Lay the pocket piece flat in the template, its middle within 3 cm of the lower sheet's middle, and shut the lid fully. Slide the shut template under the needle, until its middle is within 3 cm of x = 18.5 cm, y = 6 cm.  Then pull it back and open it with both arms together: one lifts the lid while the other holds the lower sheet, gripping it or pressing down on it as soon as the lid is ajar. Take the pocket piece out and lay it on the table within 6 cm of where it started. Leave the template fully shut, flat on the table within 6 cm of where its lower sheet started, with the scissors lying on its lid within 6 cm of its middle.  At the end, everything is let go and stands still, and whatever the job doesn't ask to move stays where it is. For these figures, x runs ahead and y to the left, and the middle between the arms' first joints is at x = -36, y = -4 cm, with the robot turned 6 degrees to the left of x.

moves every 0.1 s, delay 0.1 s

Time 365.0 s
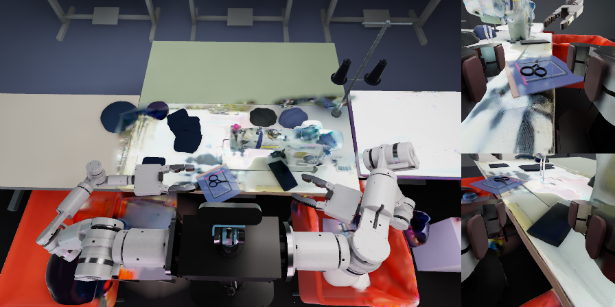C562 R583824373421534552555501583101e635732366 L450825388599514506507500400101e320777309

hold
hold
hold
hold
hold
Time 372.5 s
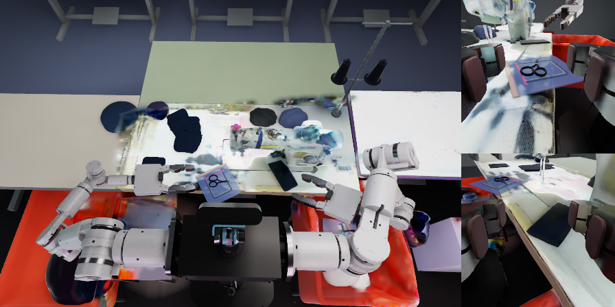C562 R583824373421534552555501583101e635732366 L450825388599514506507500400102e320777309

hold
hold
hold
hold
hold
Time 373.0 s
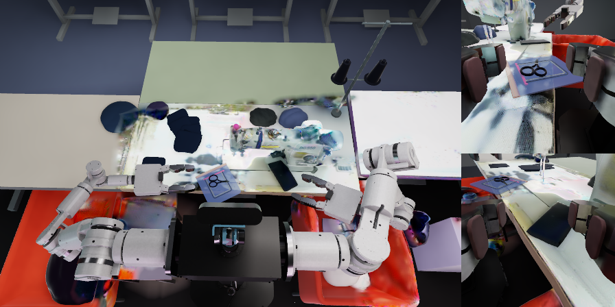C562 R583824373421534552555501583101e635732366 L450825388599514506507500400102e320777309

hold
hold
hold
hold
hold
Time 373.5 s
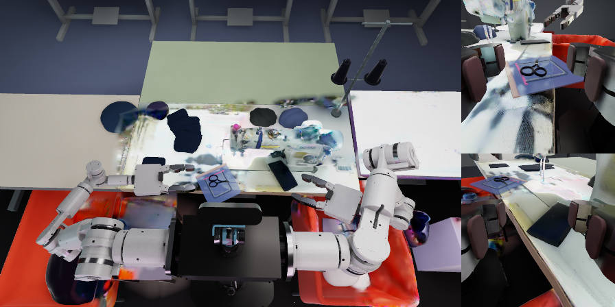C562 R583824373421534552555501583101e635732366 L450825388599514506507500400101e320777309

hold
hold
hold
hold
hold
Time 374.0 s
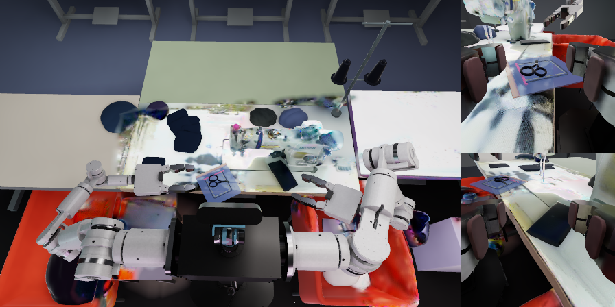C562 R583824373421534552555501583101e635732366 L450825388599514506507500400102e320777309

hold
hold
hold
hold
hold
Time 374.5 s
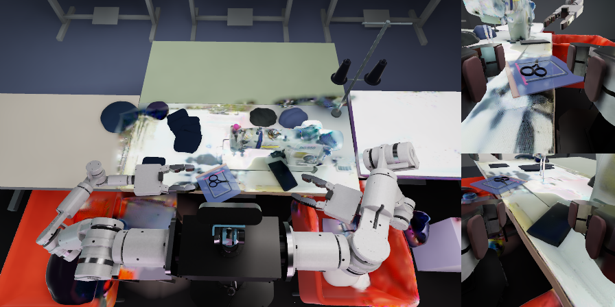C562 R583824373421534552555501583101e635732366 L450825388599514506507500400100e320777309

hold
hold
hold
hold
hold
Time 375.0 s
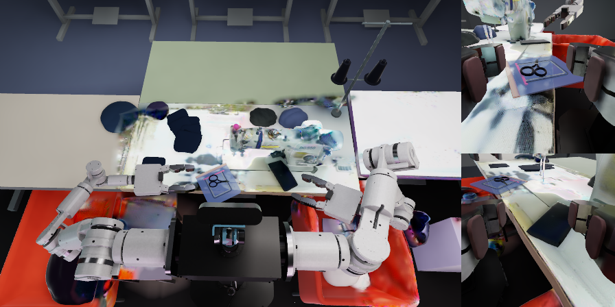C562 R583824373421534552555501583101e635732366 L450825388599514507507500400102e320777309

hold
hold
hold
hold
hold
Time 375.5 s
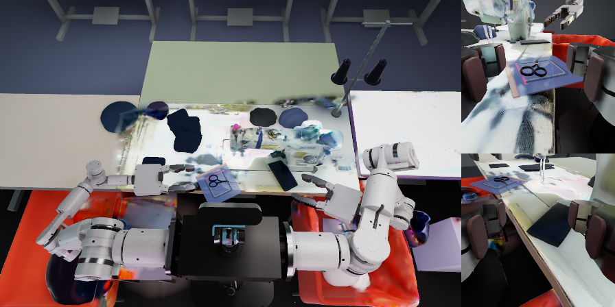C562 R583824373421534552555501583101e635732366 L450825388599514507507500400100e320777309

hold
hold
hold
hold
hold
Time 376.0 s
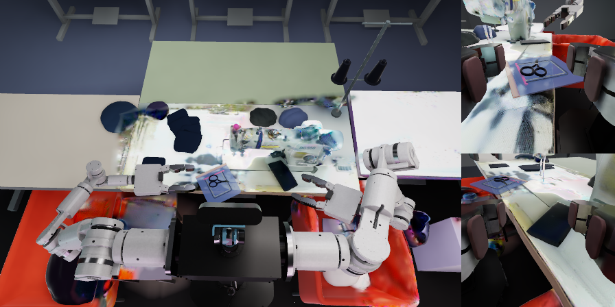C562 R583824373421534552555501583101e635732366 L450825388599514507507500400102e320777309

hold
hold
hold
hold
hold
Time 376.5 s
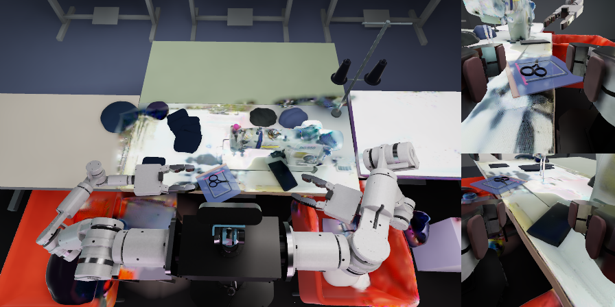C562 R583824373421534552555501583101e635732366 L450825388599514507507500400102e320777309

hold
hold
hold
hold
hold
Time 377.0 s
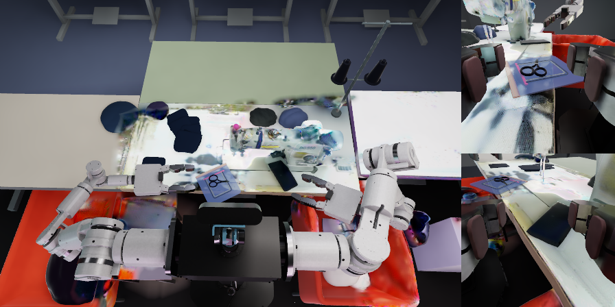C562 R583824373421534552555501583101e635732366 L450825388599514507507500400101e320777309

hold
hold
hold
hold
hold
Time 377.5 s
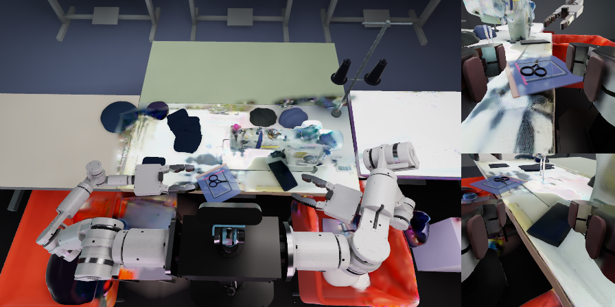C562 R583824373421534552555501583101e635732366 L450825388599514507507500400102e320777309

hold
hold
hold
hold
hold
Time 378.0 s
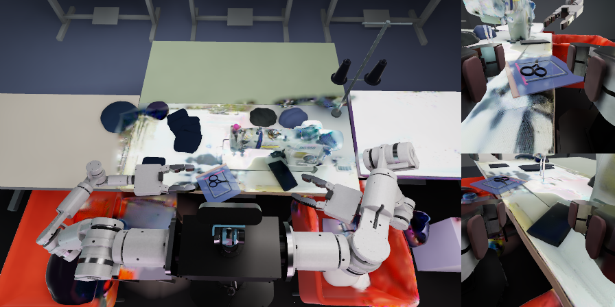C562 R583824373421534552555501583101e635732366 L450825388599514507507500400101e320777309

hold
hold
hold
hold
hold
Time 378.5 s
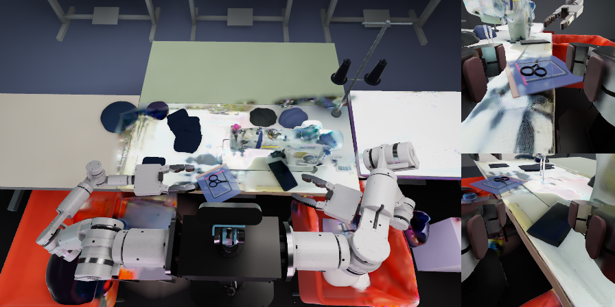C562 R583824373421534552555501583101e635732366 L450825388599514507507500400102e320777309

hold
hold
hold
hold
hold
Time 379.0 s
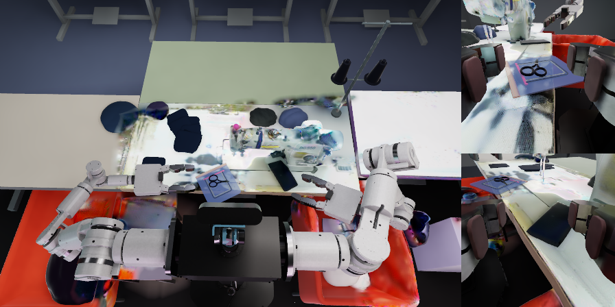C562 R583824373421534552555501583101e635732366 L450825388599514506507500400100e320777309

hold
hold
hold
hold
hold
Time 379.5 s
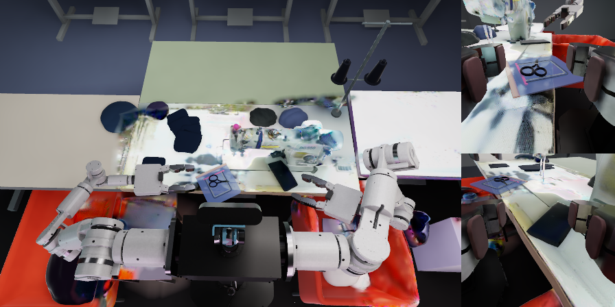C562 R583824373421534552555501583101e635732366 L450825388599514507507500400102e320777309

hold
hold
hold
hold
hold
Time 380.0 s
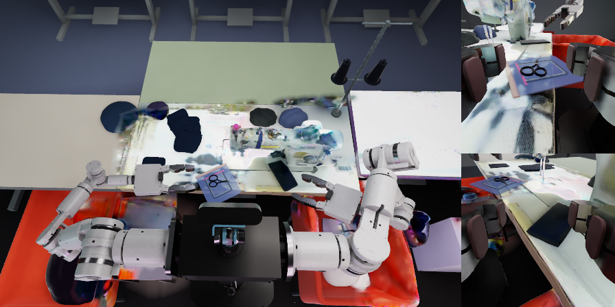C562 R583824373421534552555501583101e635732366 L450825388599514507507500400100e320777309

hold
hold
hold
hold
hold
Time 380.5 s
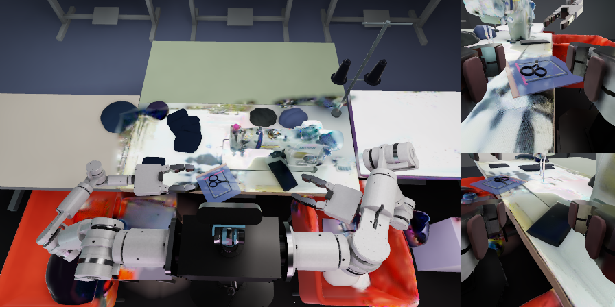C562 R583824373421534552555501583101e635732366 L450825388599514507507500400102e320777309

hold
hold
hold
hold
hold
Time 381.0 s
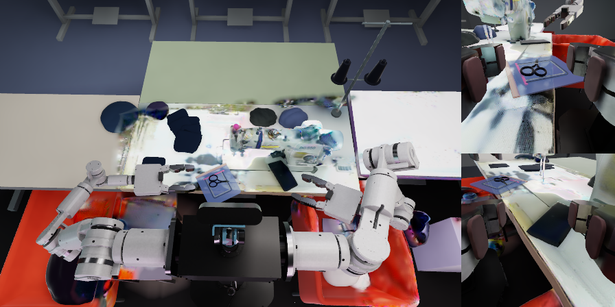C562 R583824373421534552555501583101e635732366 L450825388599514507507500400100e320777309

hold
hold
hold
hold
hold
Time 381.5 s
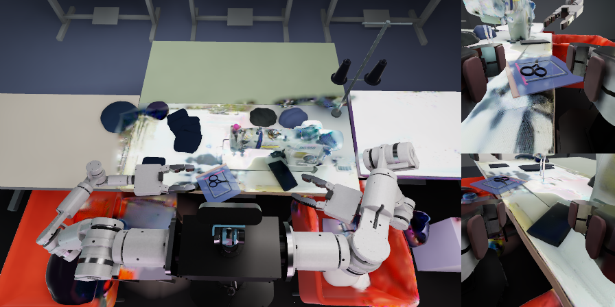C562 R583824373421534552555501583101e635732366 L450825388599514507507500400102e320777309

hold
hold
hold
hold
hold
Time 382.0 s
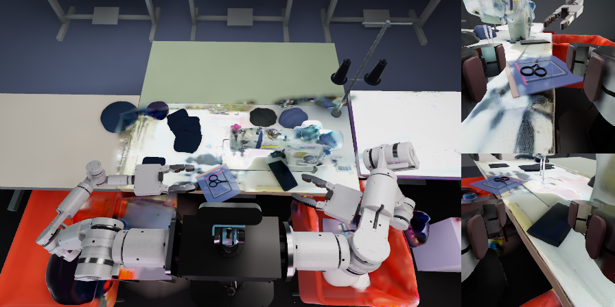C562 R583824373421534552555501583101e635732366 L450825388599514507507500400101e320777309

done
